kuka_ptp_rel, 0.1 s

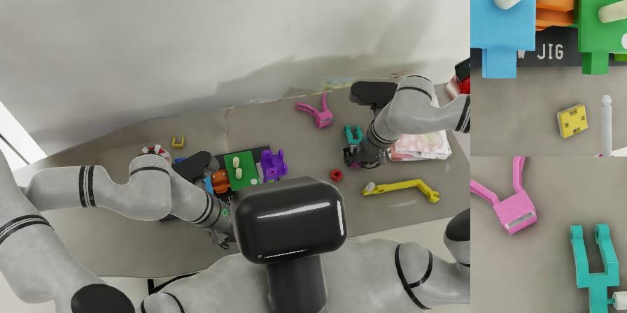R joints 37 63 -131 -107 -113 -75 249, 319 -289 17, 17 -4 -98, -25 -97 0, 24. L joints -59 -75 144 125 104 52 -272, 172 -7 71, -7 -51 -86, 2 -86 51, 15. Camera -61 85 870, 47 -9 -88, -20 -98 0

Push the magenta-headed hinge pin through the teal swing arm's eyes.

R: GRIP(0.0)
L: PTP_REL {A1 0.60, A2 -0.99, A3 -0.30, A4 -2.06, A5 -0.53, A6 -1.69, A7 2.26}
L: GRIP(0.0)
